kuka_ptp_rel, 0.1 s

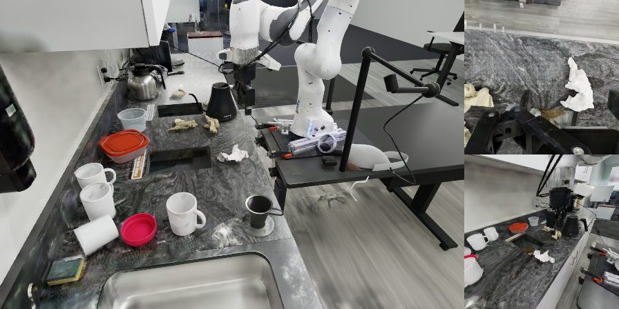R joints 9 -20 25 -141 10 122 19, 352 243 182, -2 -1 -100, -12 99 -1, 88. Camera 518 1109 594, -12 -82 -57, -99 14 -1

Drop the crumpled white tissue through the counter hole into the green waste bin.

PTP_REL {A1 0.08, A2 2.03, A3 0.42, A4 0.63, A5 -1.00, A6 1.44, A7 1.00}
